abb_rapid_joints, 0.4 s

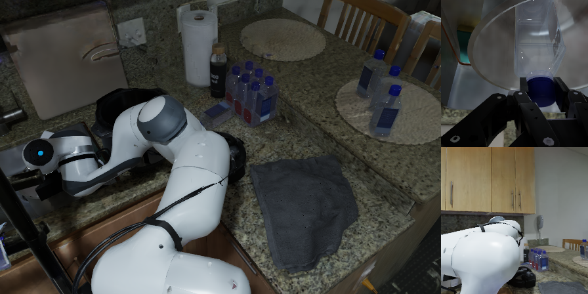R joints 30 79 61 -97 -128 140 76, 91 757 172, 17 62 -77, -97 23 -3, 31. Camera -139 -229 1093, 53 47 -70, 66 -75 0
MoveAbsJ [30.1,78.8,61.5,-96.7,-127.5,139.9,76.1], vmax, fine, tool0;
g_MoveTo 30.6;

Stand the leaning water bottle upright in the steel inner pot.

MoveAbsJ [31.0,79.7,61.3,-95.7,-130.0,141.9,77.9], vmax, fine, tool0;
g_MoveTo 0.0;
